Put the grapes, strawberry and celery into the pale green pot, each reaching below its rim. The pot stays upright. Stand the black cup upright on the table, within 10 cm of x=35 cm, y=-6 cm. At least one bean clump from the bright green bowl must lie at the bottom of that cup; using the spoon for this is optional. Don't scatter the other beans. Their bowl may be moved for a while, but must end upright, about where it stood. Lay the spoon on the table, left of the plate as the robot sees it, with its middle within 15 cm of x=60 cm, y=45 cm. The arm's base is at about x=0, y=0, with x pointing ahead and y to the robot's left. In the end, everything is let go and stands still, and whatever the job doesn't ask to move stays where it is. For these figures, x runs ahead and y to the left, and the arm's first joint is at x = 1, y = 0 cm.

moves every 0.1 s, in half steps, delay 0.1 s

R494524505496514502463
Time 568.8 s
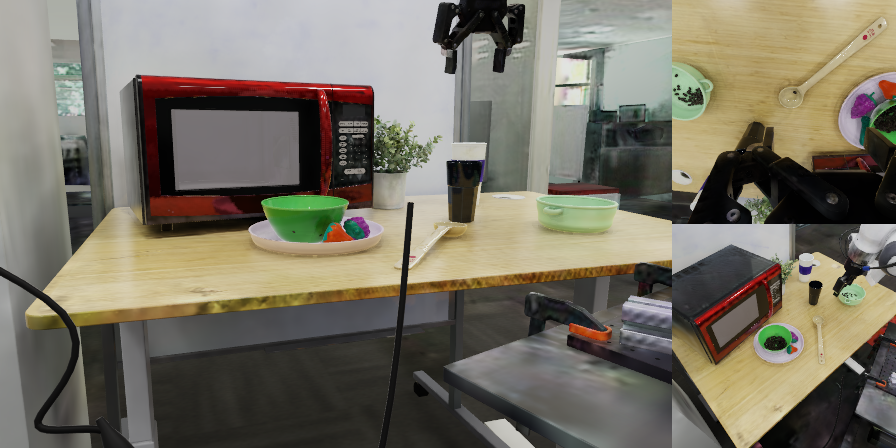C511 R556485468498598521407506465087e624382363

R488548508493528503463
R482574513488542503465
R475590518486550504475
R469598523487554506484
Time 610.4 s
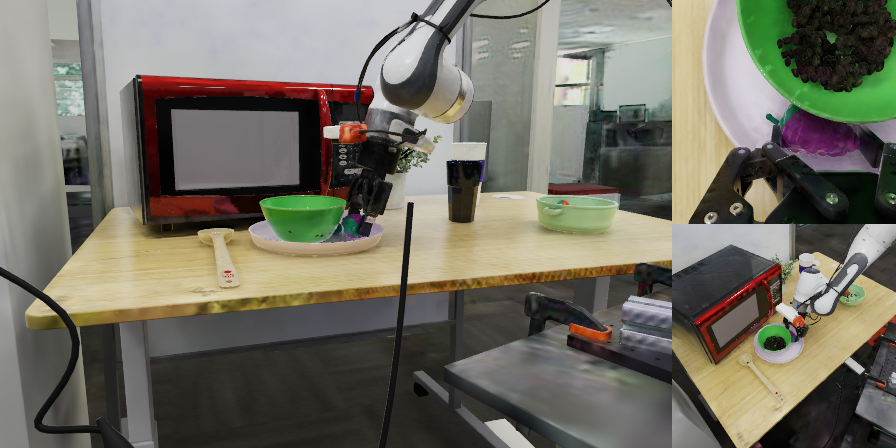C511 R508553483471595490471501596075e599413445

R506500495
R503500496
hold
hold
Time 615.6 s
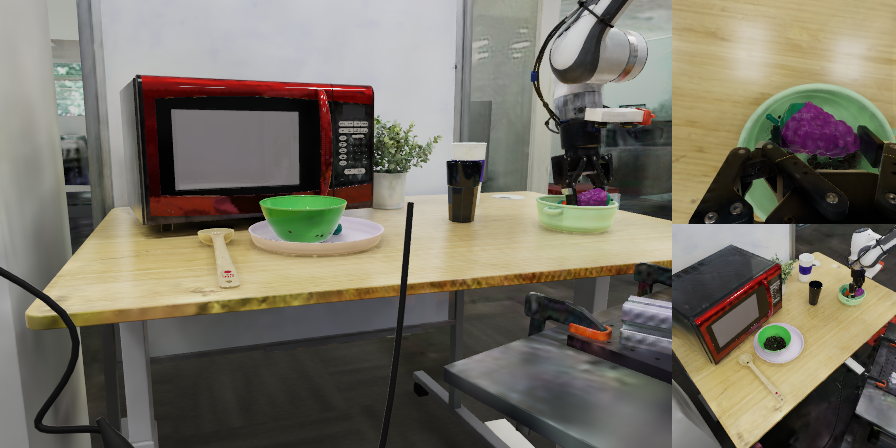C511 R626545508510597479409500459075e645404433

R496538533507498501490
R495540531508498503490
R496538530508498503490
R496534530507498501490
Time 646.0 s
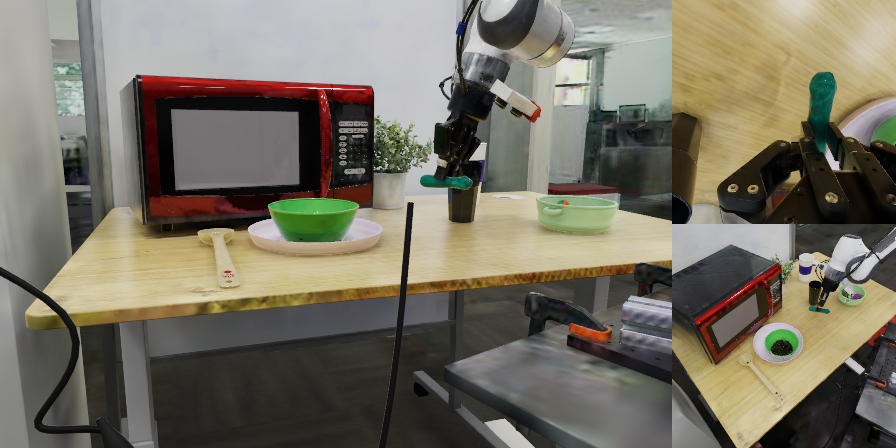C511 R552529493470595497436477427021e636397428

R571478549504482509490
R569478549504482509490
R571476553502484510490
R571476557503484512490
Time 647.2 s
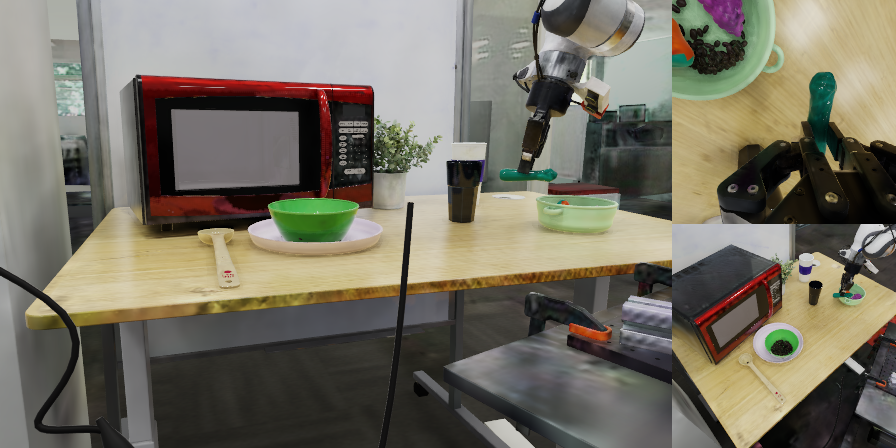C511 R592526502472595486459475412021e655400420

R592490570508484507490
R594496569507482506490
R594502569507482506490
R594506569507482506490
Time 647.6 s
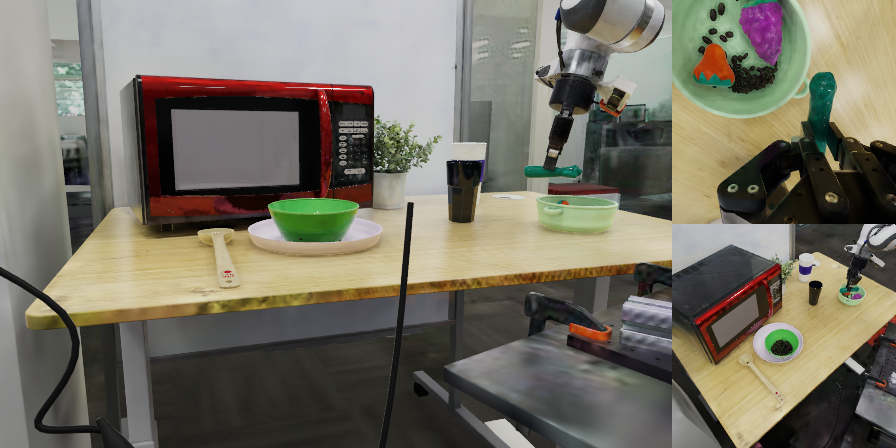C511 R606525506472595484468475409021e660403419

R581532566507486506490
R569556563507492506490
R556574558505494506490
R535568552504496505490
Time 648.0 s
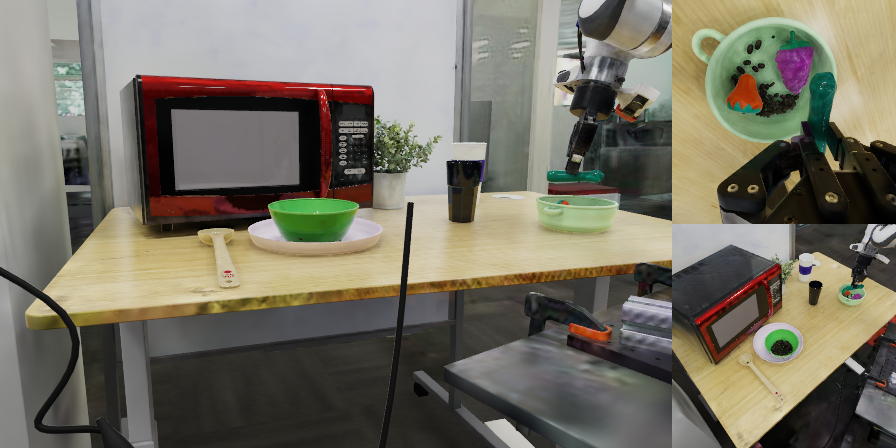C511 R618529509473595482476475406021e664407420

R519568551504498505490e517556545
R509562549506500504490e510550544
R507558548507502501490
R505552548509504500490
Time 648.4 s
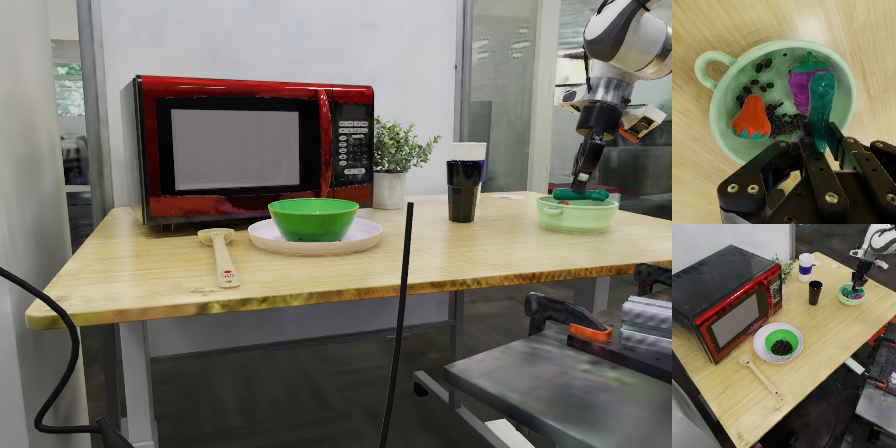C511 R621538509472594479479473406021e667413424

R505548548509504500490
R507538548509504500490
R506536546511504499490
R507542543509504500490
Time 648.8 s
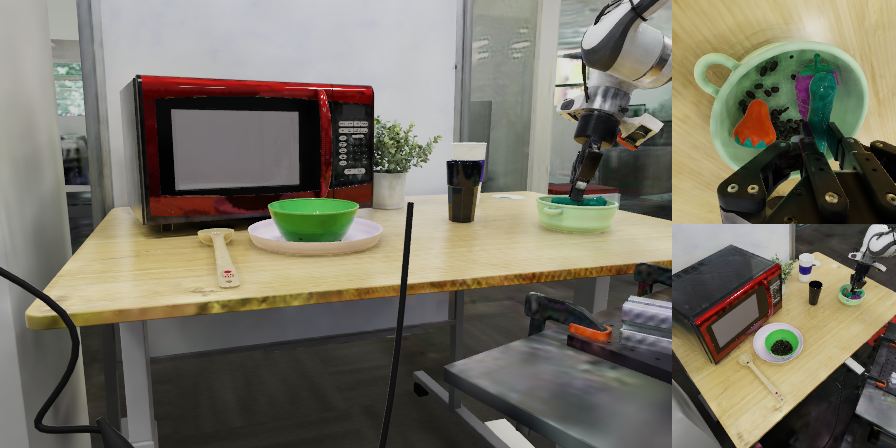C511 R621541510472594479479473406021e667415427

R506546541509504500490
R507552539509504500490
R507552539509504500490
R508550536507504501490
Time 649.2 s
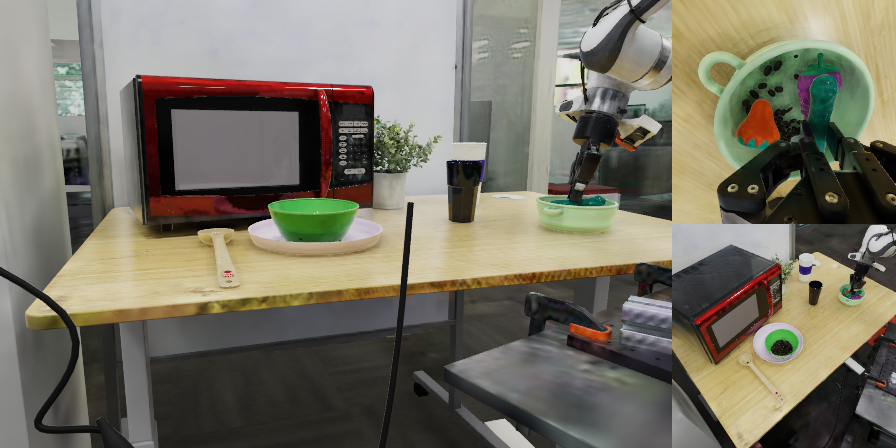C511 R621542511472594480479474406021e667415427

R509548533507506501490
R511546533507506501490
R510546531507504501490
R511546528506504499490
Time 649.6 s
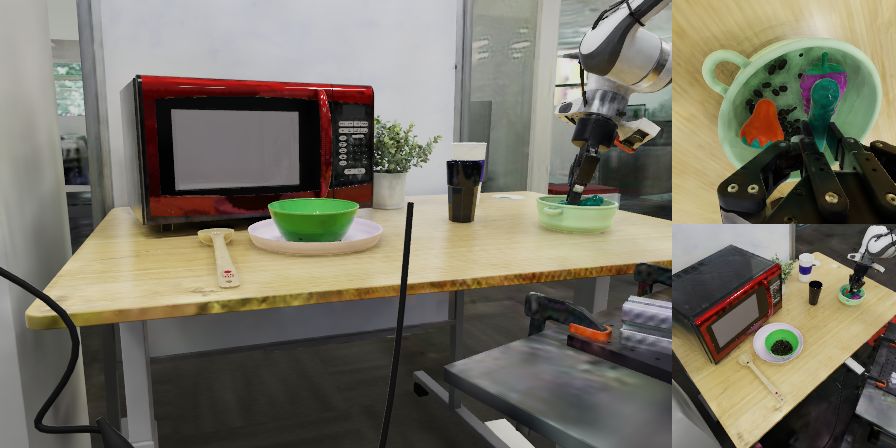C511 R620543512472594481479474406020e667416428

R510546526506504499490
R509546524506504499514
R509544524504504500514
R510544522504504500514
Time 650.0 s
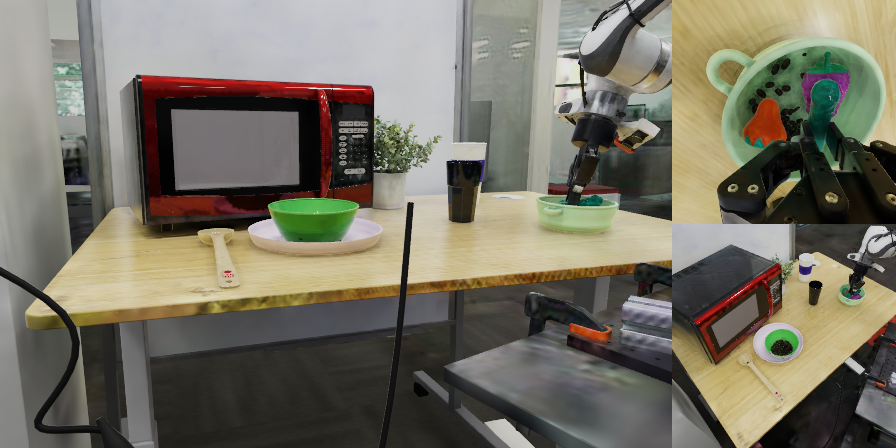C511 R621543513472594481479475406023e667417428

R507540523504504500508
R501524530505504502500
R501520522
R505518515
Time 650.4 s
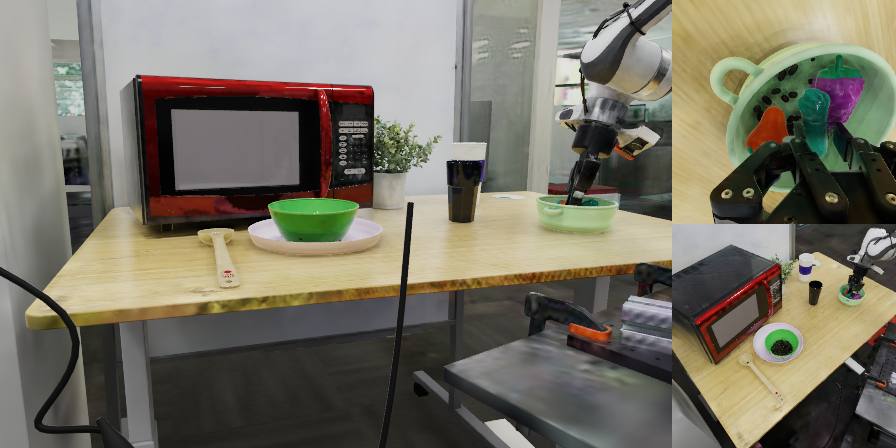C511 R621546514471594482479475405034e668419429

R506516513
R506516513
R506516513
R508516512
R508516512
R507516510
R507514510
R507514510
R507514510
R507514510
R507514510
R507514510
R510488513
R514462516
R522416519506510493500
R528372522508516488500
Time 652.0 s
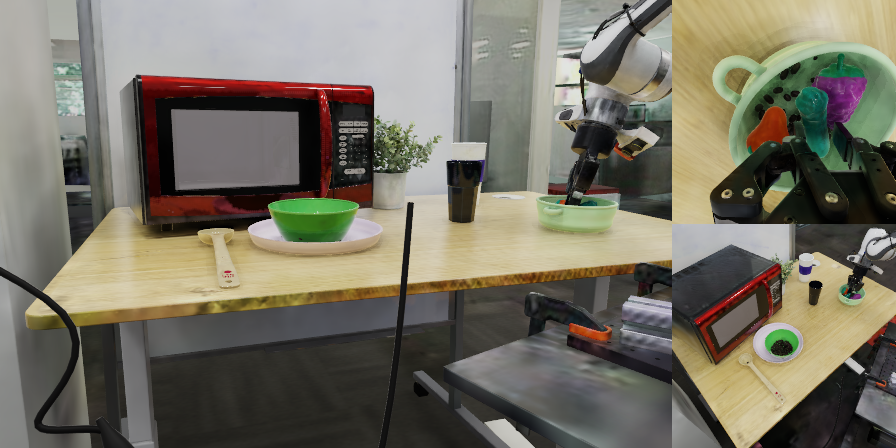C511 R621546515470594483478476405034e668418429

R512338521509524481500
R492324511507528472500
R459358497506528471507e390372450
R435400488504524471507e385390465
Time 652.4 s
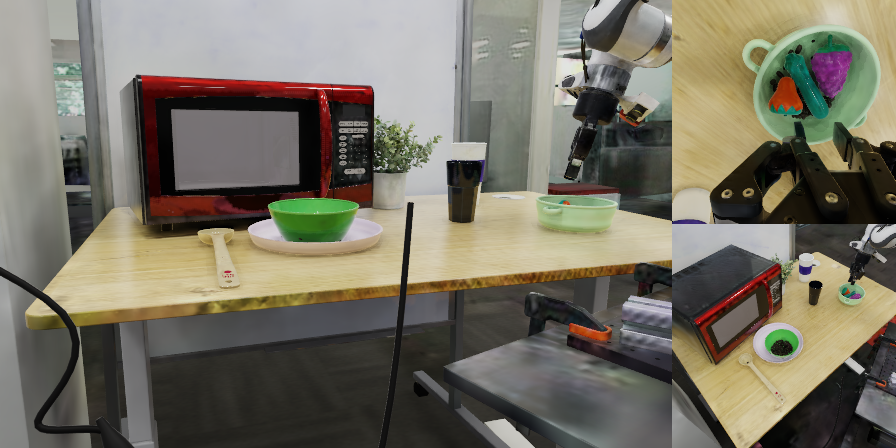C511 R621528521473596491468482407035e665410424

R424436484503522474506
R420456493506522475500
R418466499508522479500
R416470504507522481500
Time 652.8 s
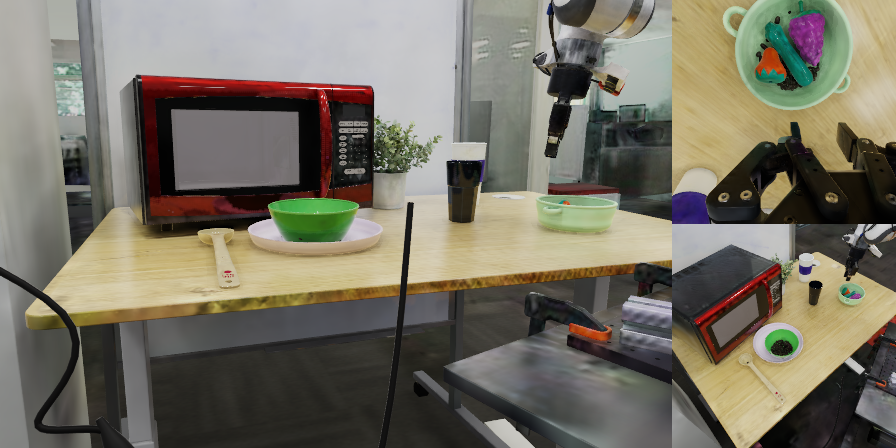C511 R609519520483598494458487410042e652400422

R417474506508522483500
R420476509509522482500
R422476512509520482500
R423476514511520482500
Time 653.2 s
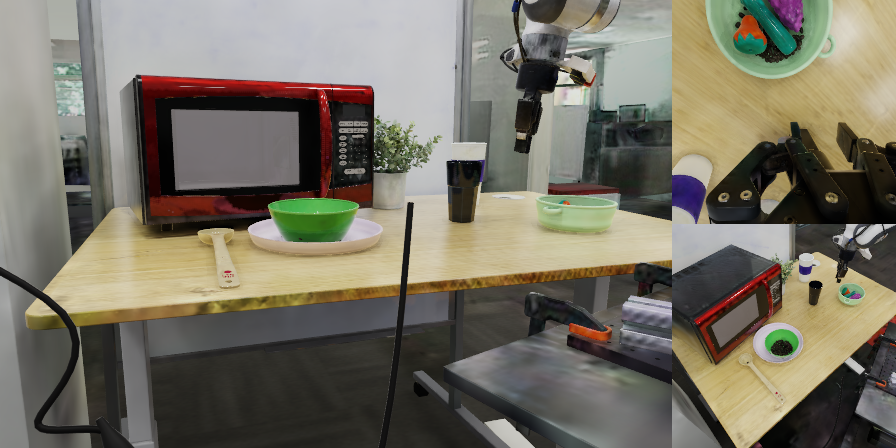C511 R594517520488599496450491414042e644397424

R421474515511520482500
R419472520511518482500
R420470522511518482500
R425474524512518483500e432492510
